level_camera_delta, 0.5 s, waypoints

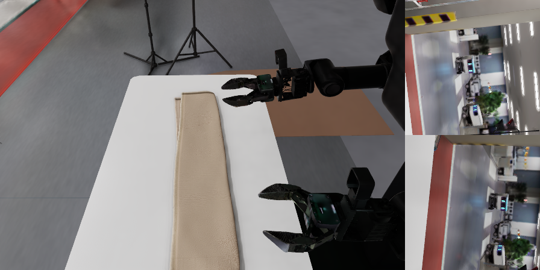R 62 549 836, -99 14 -2, -3 -9 100, 58. L 100 533 362, -100 -3 6, 6 9 99, 95. Camera 707, -1 66 75, 100 1 0

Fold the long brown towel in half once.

R451558629492511435487
